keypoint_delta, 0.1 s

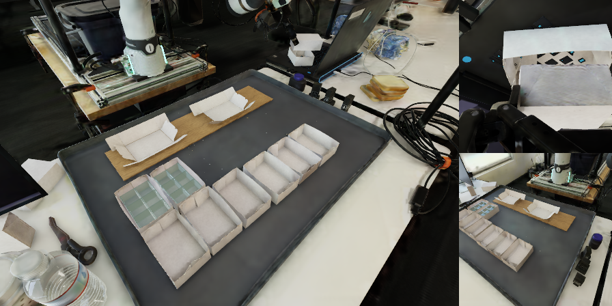R 295 363 1052, 58 82 -1, 2 -1 100, 84. Camera 469, 0 72 70, 100 -1 0

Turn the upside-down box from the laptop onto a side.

R493484499499501540496503461
